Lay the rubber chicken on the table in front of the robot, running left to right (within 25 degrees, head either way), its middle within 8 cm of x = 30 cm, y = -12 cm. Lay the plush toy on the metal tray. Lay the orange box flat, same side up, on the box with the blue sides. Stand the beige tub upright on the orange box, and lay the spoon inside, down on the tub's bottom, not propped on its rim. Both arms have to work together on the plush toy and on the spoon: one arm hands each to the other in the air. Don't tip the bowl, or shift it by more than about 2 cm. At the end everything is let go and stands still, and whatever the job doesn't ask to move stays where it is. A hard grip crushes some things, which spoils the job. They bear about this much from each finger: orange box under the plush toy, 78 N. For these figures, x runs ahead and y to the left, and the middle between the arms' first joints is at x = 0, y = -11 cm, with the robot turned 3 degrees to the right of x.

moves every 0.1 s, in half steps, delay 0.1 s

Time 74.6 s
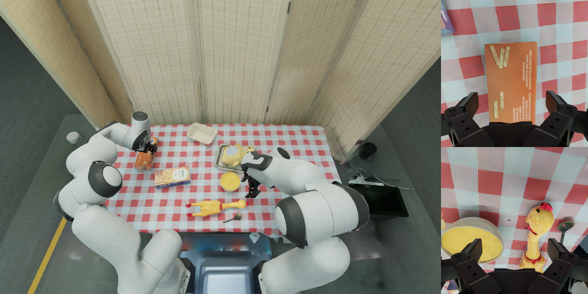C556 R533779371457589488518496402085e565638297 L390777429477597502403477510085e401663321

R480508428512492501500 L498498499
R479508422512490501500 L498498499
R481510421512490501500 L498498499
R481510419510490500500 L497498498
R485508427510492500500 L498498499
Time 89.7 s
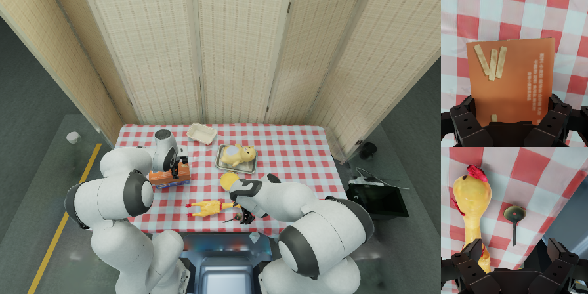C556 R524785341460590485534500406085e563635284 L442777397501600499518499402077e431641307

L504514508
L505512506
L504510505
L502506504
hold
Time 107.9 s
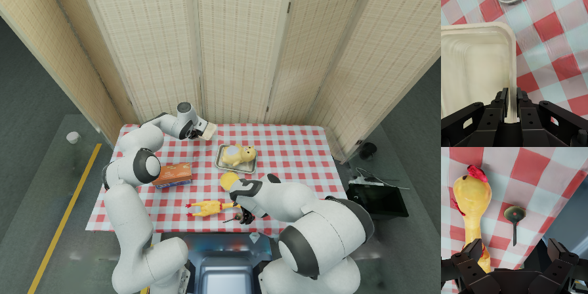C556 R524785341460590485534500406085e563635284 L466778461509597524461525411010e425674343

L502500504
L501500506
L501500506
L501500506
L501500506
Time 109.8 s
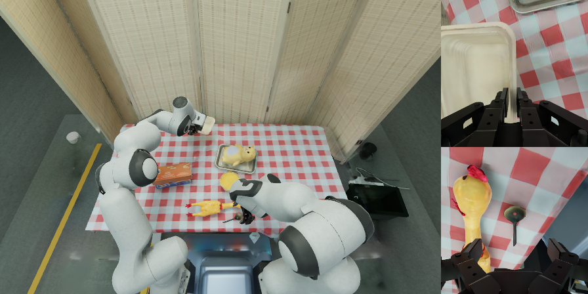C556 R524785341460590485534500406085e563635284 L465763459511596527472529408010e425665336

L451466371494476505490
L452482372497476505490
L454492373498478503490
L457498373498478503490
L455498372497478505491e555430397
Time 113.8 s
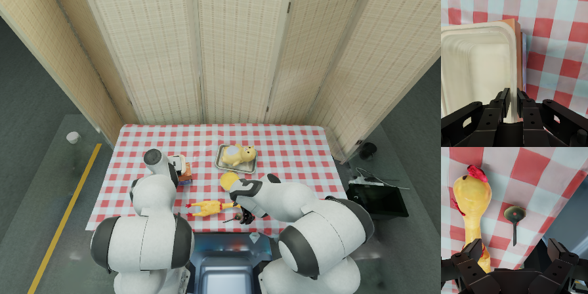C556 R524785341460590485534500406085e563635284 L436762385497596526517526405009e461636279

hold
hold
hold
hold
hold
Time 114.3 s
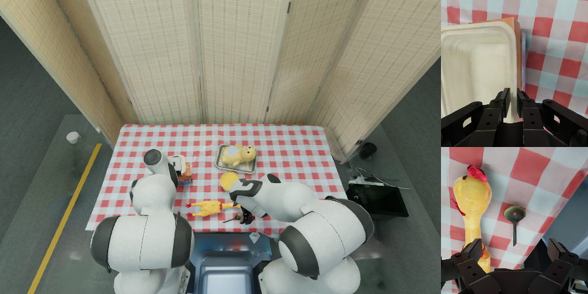C556 R524785341460590485534500406085e563635284 L436763385497597526518526405009e461636279

L499504502502500501491
L497510501504500501491
L498516499
L499522494504502501491
L502526494504502498491
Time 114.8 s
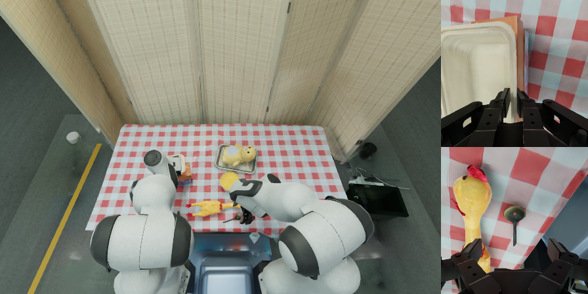C556 R524785341460590485534500406085e563635284 L435763385496596528518528406009e460636280

L503528495504502498491
L506522495
L508516496
L508510496
L508506496
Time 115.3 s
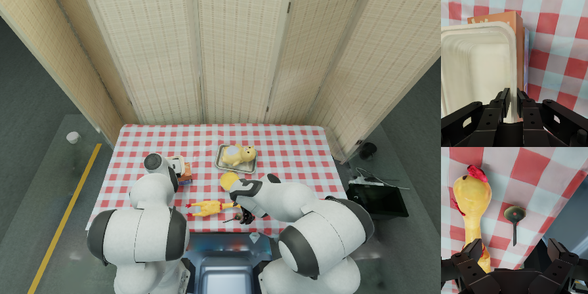C556 R524785341460590485534500406085e563635284 L435766385496595529519530406009e458635282

L508504496
L508504496
L506504495
L502504497
L499502497
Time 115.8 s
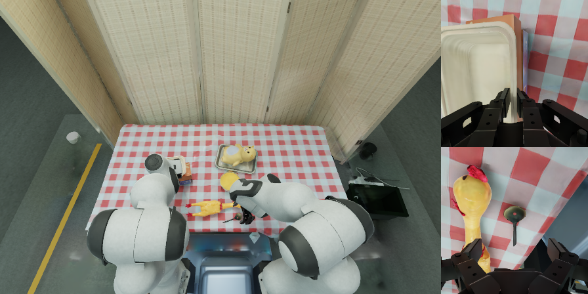C556 R524785341460590485534500406085e563635284 L436767385496595530518530406009e458635283

hold
hold
L499500502500500500531
L500500500500500500531
L500500500500500500531
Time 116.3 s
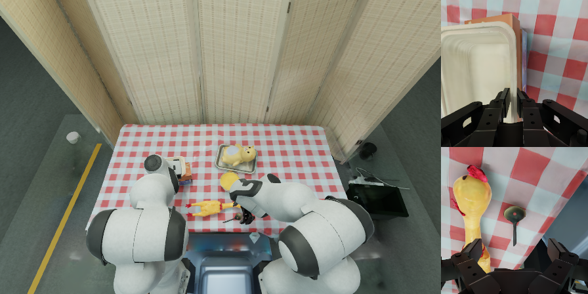C556 R524785341460590485534500406085e563635284 L435767384497595530518530406015e457635283

L500500500500500500518
L500500500500500500505
hold
hold
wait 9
R494516498500500500460 L502476494
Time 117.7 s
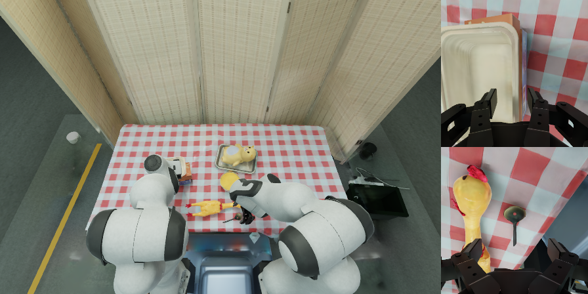C556 R524785341460590485534500406085e563635284 L435767384497595530518530406040e458635282

R486530495500500500460 L502454487
R485530497500500500460 L502452487
R481534496500500500467 L501438481
R478534500501500503482 L501434481
R477530501502500504492 L500436478
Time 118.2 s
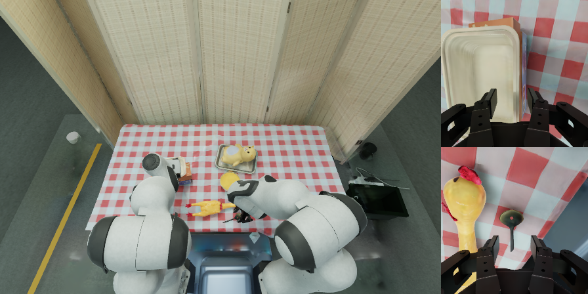C556 R523789340462591484534498406039e561636288 L436763384498595530518530406040e460636278

R477526501 L500444478
R477524501 L499458480
R477522501504500505500 L498474482
R479518502504500505500 L497484483
R479518502 L497490483
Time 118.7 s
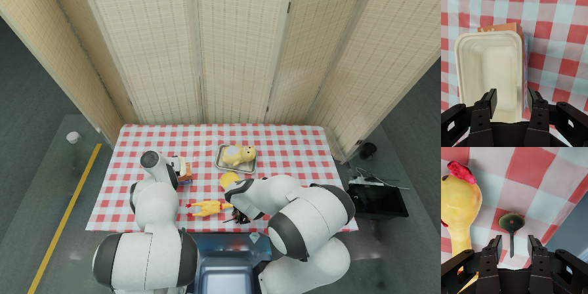C556 R522794339462591484535498406035e558638294 L436756383497595531517531406040e465637270

R479518502 L499492484
R479518502 L499492484
R482514502 L497490486
R484510501 L497490491
R486504503 L497494493
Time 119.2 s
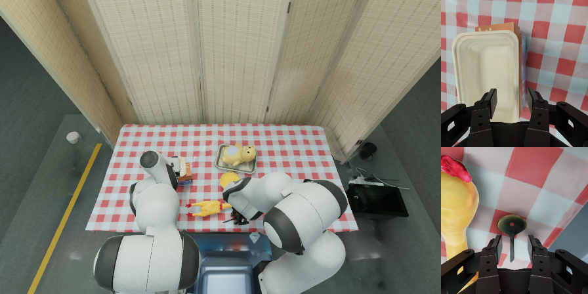C556 R520797338462591484535498406035e556639298 L436755381497595530517530406040e466637268

R488500504504502505500 L499498497
R487498505504502505500
R487498505504502505500 L502504501
R489498505 L502504504
R493500503 L502502504
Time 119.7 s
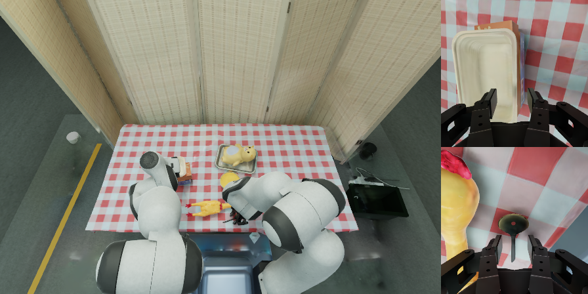C556 R519797339461591485535499406035e555640298 L436754380496595530517530406040e467638266

L502502504
L502502504
L502502504
L502502504
L502502504
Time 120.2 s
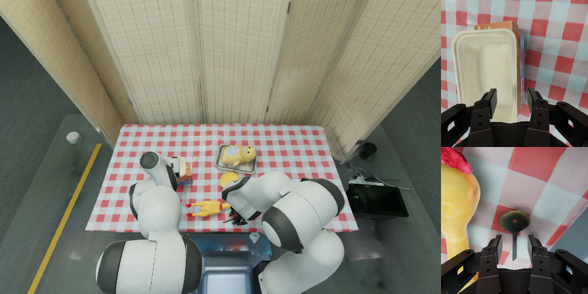C556 R518797339461591485534500406035e555640299 L436754380496595530517530406040e467638266

L502502504
L502502504
L502502504
L502502504
L502502504
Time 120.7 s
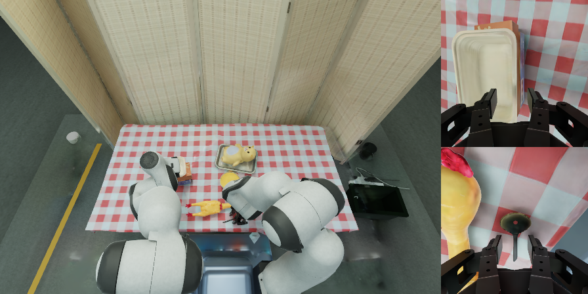C556 R519797339460591485534500406035e555640299 L436755380496595530517530406040e467638266

L502502504
L502500504
L501498506
L501498506
L499498504
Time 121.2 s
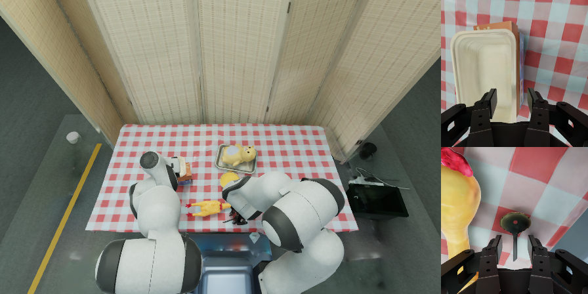C556 R518797339460591485534500406035e555640299 L436755380497595530518530406040e467638267

hold
hold
hold
hold
R500498500500500500466
R500498500500500500466
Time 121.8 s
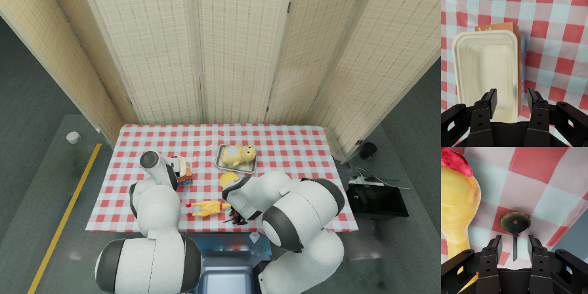C556 R518797339460591485534500406034e555640299 L436755381497595530518530406040e467638267

R500498500500500500467
R502496501500500500482
R500490507503500499494e504496491
R501490506501500498494
R503492502501500498494
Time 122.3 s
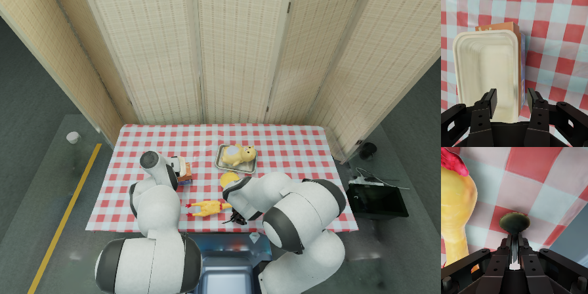C556 R519797338460590485534500406007e556639298 L436755381497595530518530406040e467638267

R503492499
R503492499
R503492499
R503492499
R504492501
R504494501
R504494501
R503492499
R501492498
R501494498
R502496497
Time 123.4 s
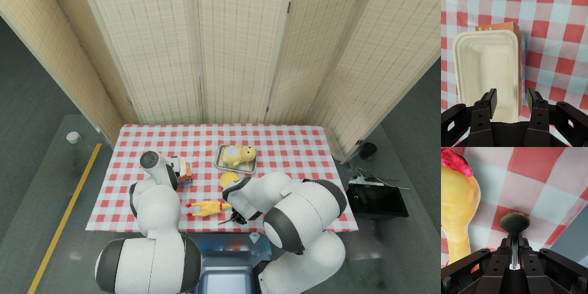C556 R519796339461591485534500406007e556639298 L436755381497595530518530406040e467638267

R505498493
R505500493
R505502493
R502500497
hold
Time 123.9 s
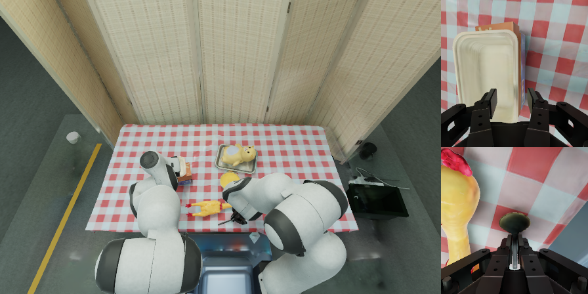C556 R519796338461591485534500406007e556639297 L436755381497595530518530406040e467638267

hold
hold
R499474502 L518500498497512498500
R496448502 L534498499492522494500
R494420505499506502494 L552496499487532491500
R489400505499512504494 L564492503484538489500
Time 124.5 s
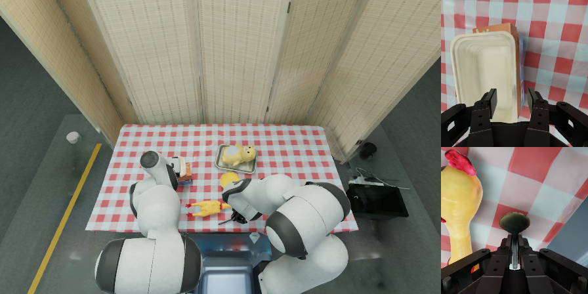C556 R519794339463592485534499406007e558638293 L437755380498596528514528405040e466638267

R492416502501510506494 L551490506486530488500
R492430502501522503494 L551490506486532488500
R492448502499532502494 L553492505484534489500
R479456512497542498494 L560492505482540487500
R467460523498544496494 L564490506482542487500
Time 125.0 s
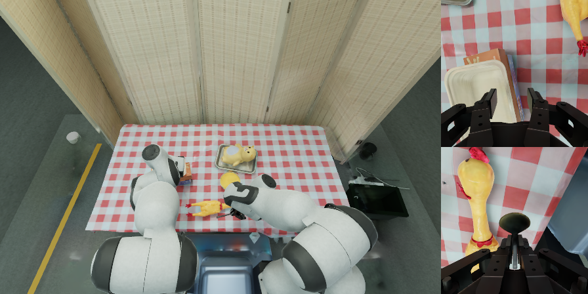C556 R518780342461592491521499402007e564634277 L446755380508598520497520402040e464637268

R450458541499546494494 L563488507482542487500
R439458553499544494494 L561490506482540487500
R444464549499534497494 L548490504485532490500
R437466556498530499494 L544490504485532490500
R435468562498530499494 L542490502486532493500
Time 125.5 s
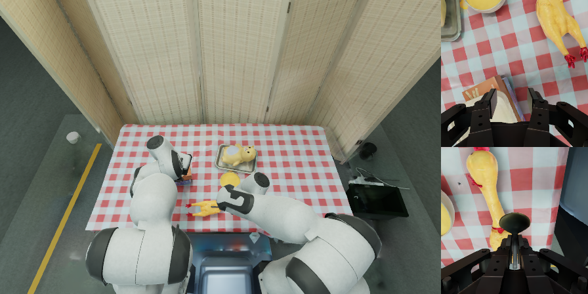C556 R510772348464593501493499400007e564634271 L457754380517598508478512403040e460636272

R434470567498530499494 L540490501486530493500
R428472572498534499494 L549488503484534491500
R426478575497540498494 L555488502482538490500
R422482577495546497494 L559492502481542489500
R418488580495548497494 L558494504480544486500
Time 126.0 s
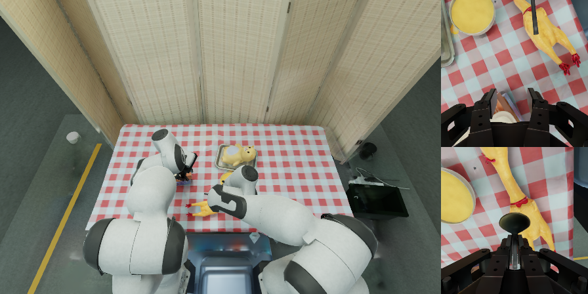C556 R501763358468594511470501405007e562634271 L464753380522598497462506408040e457635277

R418492580494546498494 L554506503484538489500
R423496573493540500494 L546514500487530491500
R435504562493532503494 L537516499489522495500
R451512546492518504494 L529522493492516497500
R466518532494508505494 L523522494494512498500
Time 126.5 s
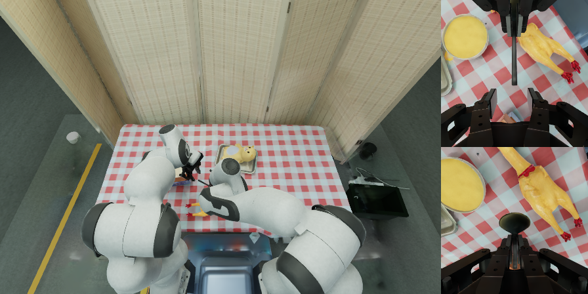C556 R491757368476595519446503416007e559635276 L472756380526595486448502415040e453635286

R474522523494504505494 L518522495497510501500
R477522518495502504494 L513516499499508502500
R479520517495500504494 L511516498501508503500
R477518516 L508516496501508503500
R480520515495500504494 L508518496501506503500
